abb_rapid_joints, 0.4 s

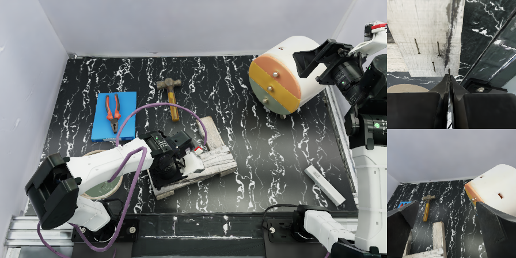R joints -5 59 77 -22 -19 20, 329 -260 441, 97 25 -5, 21 -92 -34, 91. L joints -53 82 55 -58 3 17, 127 132 80, 1 -11 -99, -93 -36 3, 0. Camera -172 33 944, 50 0 -86, 1 -100 0
T_ROB_R: MoveAbsJ [-4.5,59.1,77.0,-21.8,-18.7,20.4], vmax, fine, tool0;
T_ROB_R: g_MoveTo 91.4;
T_ROB_L: MoveAbsJ [-53.3,82.0,54.8,-58.3,3.4,16.8], vmax, fine, tool0;
T_ROB_L: g_MoveTo 0.3;

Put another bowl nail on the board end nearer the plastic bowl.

T_ROB_L: MoveAbsJ [-54.1,83.2,52.4,-54.2,1.7,15.1], vmax, fine, tool0;
T_ROB_L: g_MoveTo 0.0;
